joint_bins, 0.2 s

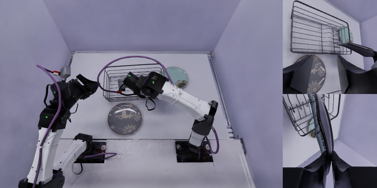R joints 64 100 114 -77 39 -41, 268 -43 313, 72 4 -69, 69 7 72, 6. L joints -11 40 62 -41 6 -40, 232 225 329, 90 -28 -34, 0 -77 64, 45. Camera -177 -7 962, 49 0 -87, 0 -100 0

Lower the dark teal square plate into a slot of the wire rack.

129 127 120 134 122 129 2 128 128 128 128 128 128 127
